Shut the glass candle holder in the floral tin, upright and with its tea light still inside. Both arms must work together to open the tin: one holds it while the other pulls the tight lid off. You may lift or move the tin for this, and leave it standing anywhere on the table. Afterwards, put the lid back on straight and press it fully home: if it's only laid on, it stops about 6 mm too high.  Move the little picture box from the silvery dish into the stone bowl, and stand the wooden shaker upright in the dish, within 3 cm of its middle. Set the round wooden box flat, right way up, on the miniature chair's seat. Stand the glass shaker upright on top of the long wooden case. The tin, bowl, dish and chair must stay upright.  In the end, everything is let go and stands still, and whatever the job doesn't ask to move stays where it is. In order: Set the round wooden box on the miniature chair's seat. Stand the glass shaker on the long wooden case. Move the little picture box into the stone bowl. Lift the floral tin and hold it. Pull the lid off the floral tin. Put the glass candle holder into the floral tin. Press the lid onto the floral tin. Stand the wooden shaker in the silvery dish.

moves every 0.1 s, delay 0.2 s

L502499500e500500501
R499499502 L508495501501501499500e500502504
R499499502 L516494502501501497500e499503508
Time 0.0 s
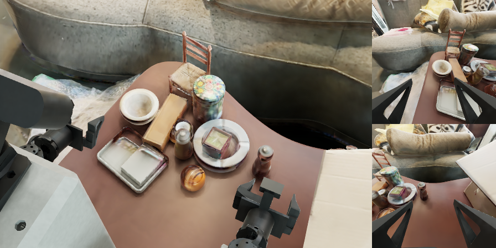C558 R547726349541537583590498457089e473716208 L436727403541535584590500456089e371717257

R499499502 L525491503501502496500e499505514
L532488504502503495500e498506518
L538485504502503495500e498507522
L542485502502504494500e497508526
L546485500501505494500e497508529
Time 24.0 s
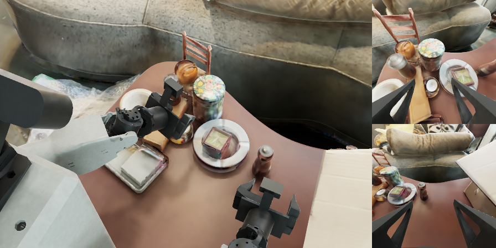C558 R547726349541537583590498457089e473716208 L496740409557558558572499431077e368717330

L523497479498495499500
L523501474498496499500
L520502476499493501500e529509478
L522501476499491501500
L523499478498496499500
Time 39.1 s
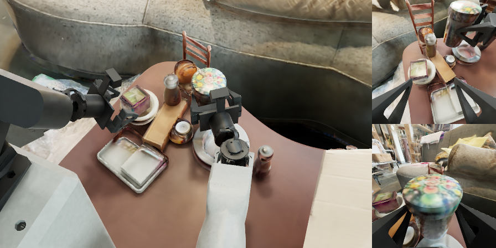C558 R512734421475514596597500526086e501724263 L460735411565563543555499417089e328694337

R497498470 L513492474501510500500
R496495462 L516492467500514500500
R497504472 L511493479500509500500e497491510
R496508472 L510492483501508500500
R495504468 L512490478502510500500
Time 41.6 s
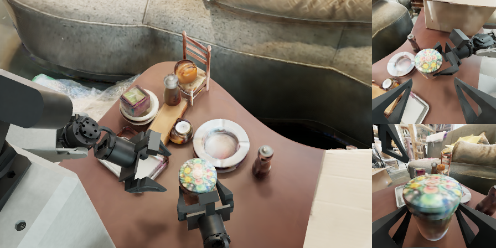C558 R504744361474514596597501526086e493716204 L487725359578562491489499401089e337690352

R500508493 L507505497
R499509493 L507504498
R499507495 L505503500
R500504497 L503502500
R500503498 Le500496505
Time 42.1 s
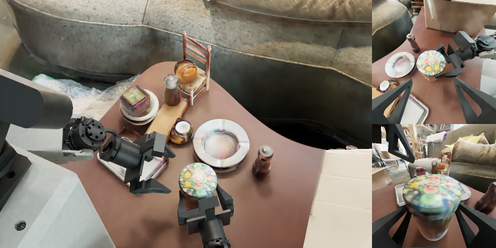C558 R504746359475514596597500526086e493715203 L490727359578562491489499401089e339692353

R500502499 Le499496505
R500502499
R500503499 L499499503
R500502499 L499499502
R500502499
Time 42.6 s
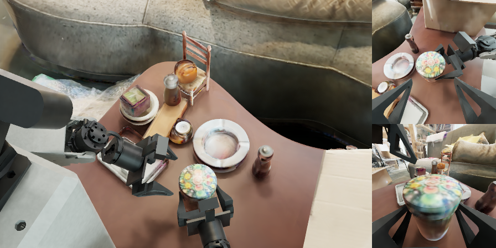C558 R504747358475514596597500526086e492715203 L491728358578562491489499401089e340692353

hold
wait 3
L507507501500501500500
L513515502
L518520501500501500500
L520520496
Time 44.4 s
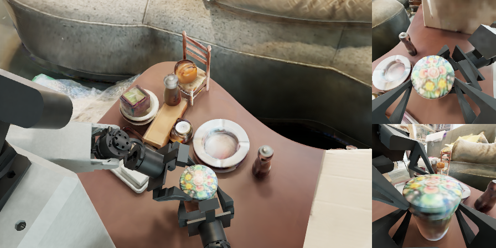C558 R504747358475515596597500525086e492715203 L501738358578562489487499401086e351698354

L500501501500500500460
L500494501
L500488501
L500482500
L501477499e499492510
R501503500 L502471500e499490512
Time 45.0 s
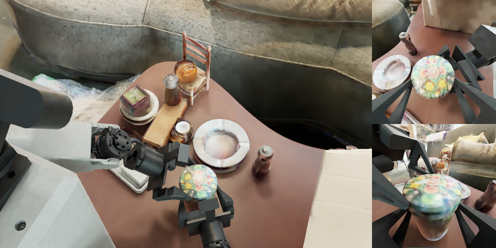C558 R504747358475514596597500525086e493715203 L501737358577563490487499401086e351698354

R501503500 L502466500
R502507499 L503463500
R503509498 L505461500500501497490
R499496500 L502480499
R498490503 L500494497e499495506
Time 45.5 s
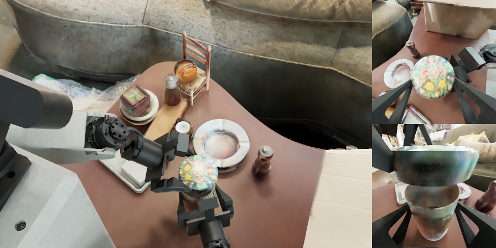C558 R504749358475516595597500525086e493715203 L501724359578563491488501401086e351695358

R499495502 L499500496e498496504
R499498501 L499500496
L500497500
L500497500
hold
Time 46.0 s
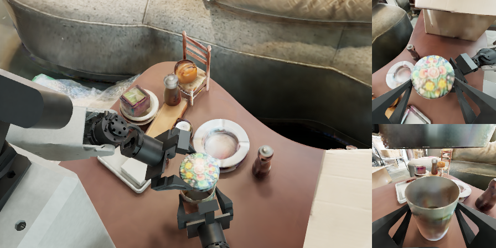C558 R504748357475515596597500525086e492715202 L502722358577563491487501401086e351693360

hold
hold
L491497508
L482495517499499499490
L471495526
L466498525501497501490
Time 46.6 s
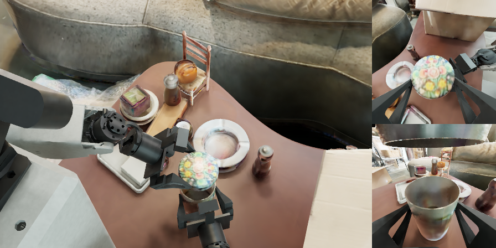C558 R504748357475515596597500525086e492715202 L500721359578562489487499401086e349692360

L464500518500497501490
L477501508e478481501
L475507499500498501490e477482497
L471509495500498501490
L465511491499497500490
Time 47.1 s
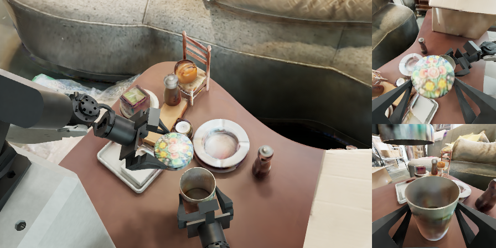C558 R504748357475515596597500525086e492715202 L486719369578562493491500400086e335682360

L473512495
L481519491
L487523486500499500490
L484529482500498500490
L484526482
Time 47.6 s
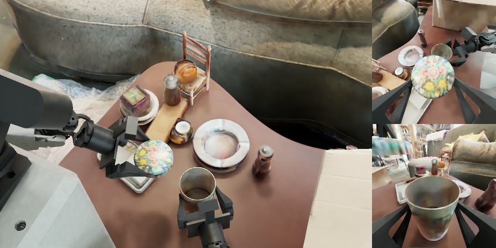C558 R504748357475515596597500525086e492715202 L475724367579561496495500400086e325676356

L489526484
L495527487
L496533484500499500490
L496528484
L498527482
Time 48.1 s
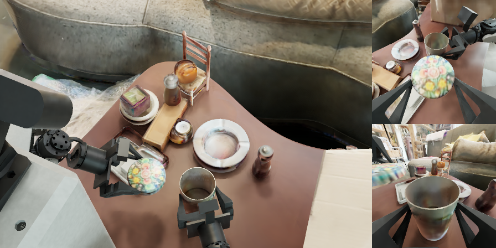C558 R504748357475515596597500525086e492715202 L470736360579561498496501400086e322677351

L500529485500499499490
L502533484
L500527485
L499526482
L501525486
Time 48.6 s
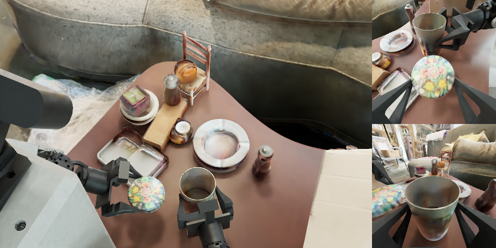C558 R504748357475515596597500525086e492715202 L469751354579561499498500400086e323682347

L502525489
L501520491
L500517490
L500515494
L501513497
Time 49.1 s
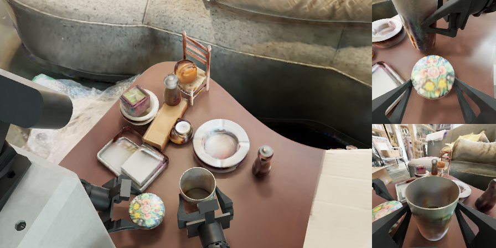C558 R504748357475515596597500525086e492715202 L469761349579561498498499400086e325687344

L501511497
L501510496
L501506496
L500507496
L500508497
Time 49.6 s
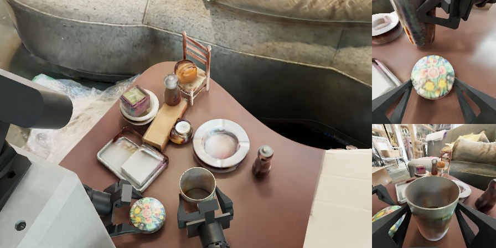C558 R504748357475515596597500525086e492715202 L469766348579561498498500400086e326689343

L500510497
L501507496
L501503496499499500514
L501501496500499500505
L500501497
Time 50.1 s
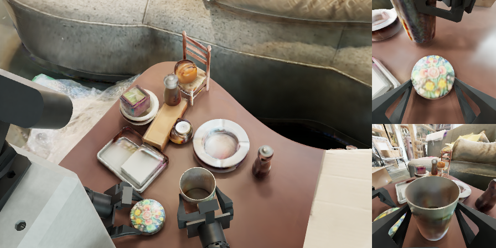C558 R504748357475515596597500525086e492715202 L469769348579561498498500400086e327690342

L501501497
L501501498
L501501498
hold
hold
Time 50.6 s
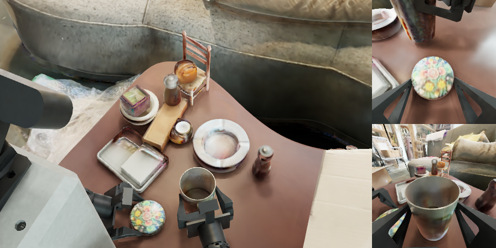C558 R504748357475515596597500525086e492715202 L469769348579561499499500400089e327690342

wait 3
L493491502
L485483505
L480477507
L478477511500500502500
L492481521500500505490
L505484530500500508490
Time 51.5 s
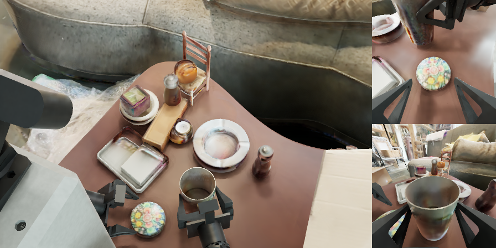C558 R504748357475515596597500525086e492715202 L465763348579561498498500400089e323686343

L514485531501500505495
L517484533502500504500
L515489532501500507500
L516491534500500508500
L515491525500500504500
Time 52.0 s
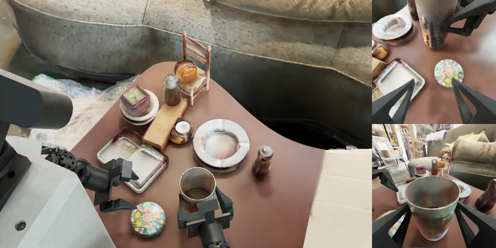C558 R504748357475515596597500525086e492715202 L466757360571570499498500400079e325683349

L516488529501500504500
L514490530501500507500
L515490536501500509500
L516488526501500504500
L516488526500500504500
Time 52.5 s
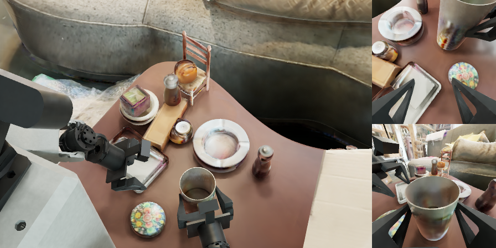C558 R504748357475515596597500525086e492715202 L472755373561579498498499400079e334685356

L514492528500500507500e523493525
L515491536500500509500e528489531
L516486531502500505500
L518483534502499504500
L516487535501499506500
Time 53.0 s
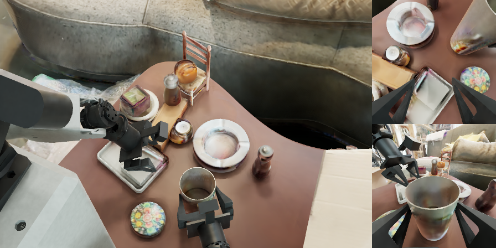C558 R504748357475515596597500525086e492715202 L478752385551586497498498400079e345684366

L516490535500500508500e531481531
L514490525501501505500e523479527
L515486530501500506500e526477528
L517484538502500507500
L520485539502500507500
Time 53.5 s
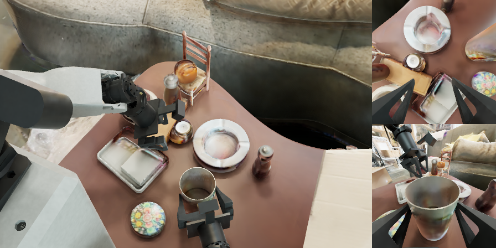C558 R504748357475515596597500525086e492715202 L484749397542591498498499400079e357679376

L519495528501500504500
L515507518501500503500e525486515
L508516508500500503500e519487512
L506512507
L508502510
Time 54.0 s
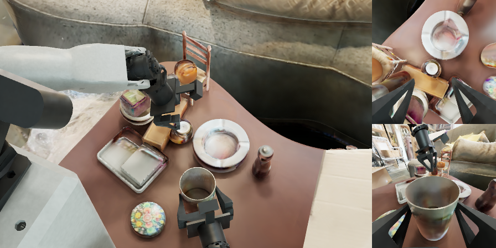C558 R504748357475515596597500525086e492715202 L491748410533594499498500400079e370672385

L507501508
L504504504e507491507
L502506502e507489507
L502504502
L506500506
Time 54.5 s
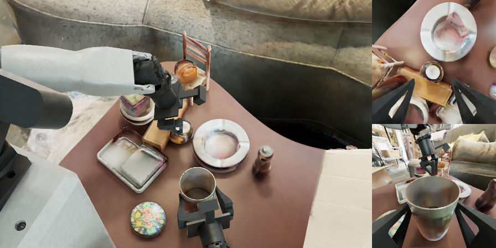C558 R504748357475515596597500525086e492715202 L492754411532595499498500400079e374670387

L504502504
L502501502
L501499502
L501498502
L500498502
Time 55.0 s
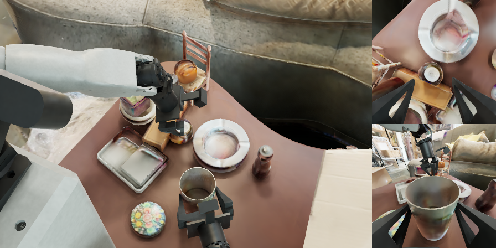C558 R504748357475515596597500525086e492715202 L494755411532595499498499400079e376669388

hold
L502508502500499501500
L504514502
L505512500
L504511496
L502511497
L502511498
L501509499
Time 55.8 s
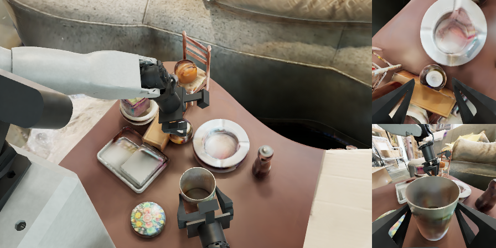C558 R504748357475515596597500525086e492715202 L495759413532595500499500400079e379671387

L501508498
L501508498
L501509498
L501507498
L501504498
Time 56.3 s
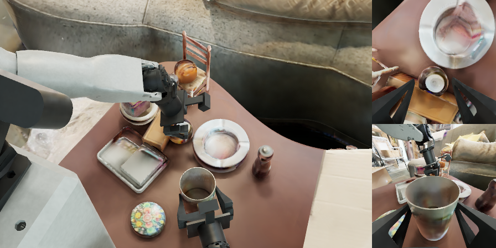C558 R504748357475515596597500525086e492715202 L496763413532595500499500400079e380672387

L500501498
L500501498500500500460
L500501499500500500460
L499501499499500500460
L500501499499500500460
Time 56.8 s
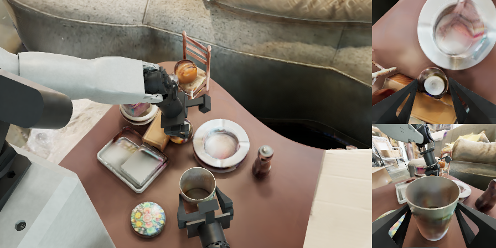C558 R504748357475515596597500525086e492715202 L496764413532595500499500400062e381673386

L500500500500500500460
L499500500500500500460
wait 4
R501499500500501495490 L500488500
R501498499501501491490 L501475499
R501496499502502487490 L498464499500500498490
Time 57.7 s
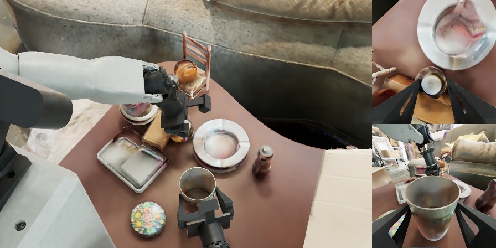C558 R504748357475515596597499525086e492715202 L496764412532595499499500400058e380672386

R500498498502502485490 L497456502501500495490
R500498498502501489490 L497464505501499496490
R500499497502501488490 L487477499502499491490e469488500
R501499497502503483490 L480485489501499486490e455493492
R500497497502503481490 L474488478499500482490
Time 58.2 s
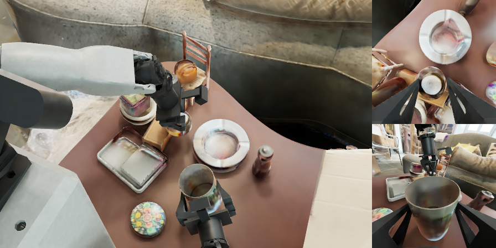C558 R506745359482516597595477522086e493714201 L495750411537593500499501400058e372668387

R499496497502502481490 L470495478499498482490
R501497497502502481490 L476495476500498481490
R503497497503503481490 L481492473500499481490
R502497497503503481490 L485490472500500481490
R500498497502503482490 L488489474500500480490
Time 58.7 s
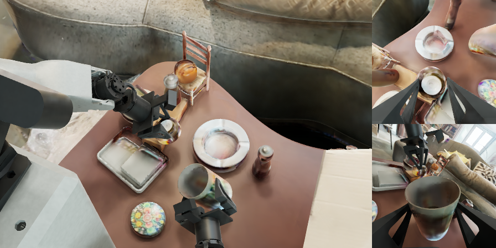C558 R507743358493516598582445515086e494713199 L485746400564577500500501400058e350668380

R501498498502503482490 L488489475500499480490
R502497498502503481490 L487490475500499481490
R502497498502503481490 L487491473500499481490
R503496498503503481490 L489491472500499480490
R503497497503503481490 L490491471500499481490
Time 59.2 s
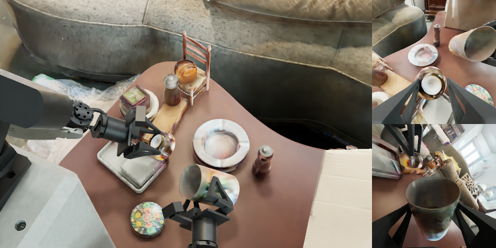C558 R508741358503513599560420509086e494712198 L480740386587550500500500400058e335670370

R503497498503503480490 L491491471500499481490
R502498498502503481490 L493491470500500481490
R502498498502503482490 L494491469500500480490
R502498498502502486490 L498492468500500480490
R503499498502502490490 L501493469499499482490
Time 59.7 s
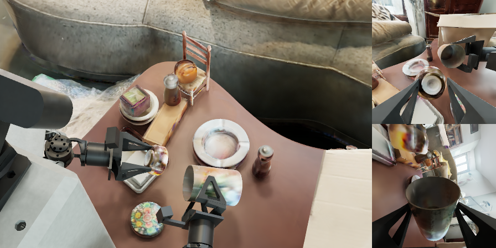C558 R509738357511506599530405503086e496712197 L476735372599517501501501400058e328673361

R503500499501501494490 L504496478499500489490
L508496483500500491490
L511494487501500491490
L514493490500499491490
L511495492500500494490e507515491
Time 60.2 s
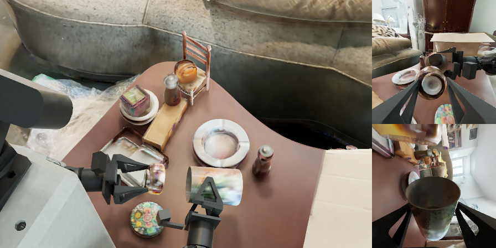C558 R509738357513503599518402501086e497712197 L476734359600494501501500400058e329680356

L510496496500500496490e505513491
L508499499
L508499499
L509499499
L510498501
